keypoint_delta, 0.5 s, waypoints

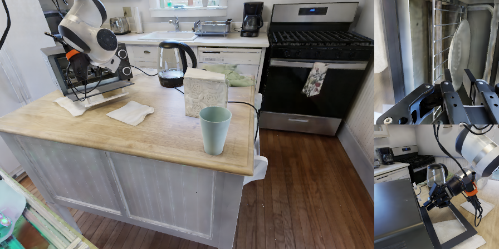R -470 268 935, -59 44 68, -29 -90 34, 22. Camera 408, -2 55 84, 100 3 0

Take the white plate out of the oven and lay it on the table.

R467529559497493502501501499
